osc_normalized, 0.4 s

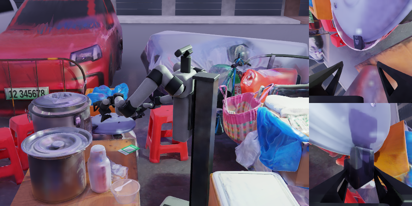R 591 -327 6, 71 33 -62, 70 -22 68, 56. L 602 79 157, 58 -9 -81, -77 29 -58, 90. Base. Camera -648 1763 999, 42 -84 -34, -90 -45 0

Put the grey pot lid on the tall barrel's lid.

[0.008, 0.004, -0.055, 0.090, -0.024, -0.014, 0.67, 0.118, -0.040, -0.041, -0.002, -0.011, -0.003, -1.00, 0.000, 0.000, -0.003]
